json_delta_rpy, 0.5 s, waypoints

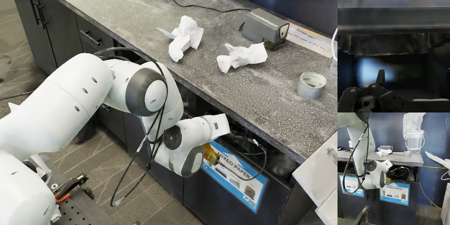R 758 -20 -138, 90 -5 -44, 6 100 0, 88. Camera -28 -452 752, 51 50 -70, 70 -72 0

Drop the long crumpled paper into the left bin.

{"arm": {"position": {"x": -139.5, "y": 15.6, "z": 57.9}, "rotation": {"roll": 0.8, "pitch": 13.6, "yaw": 0.6}}}
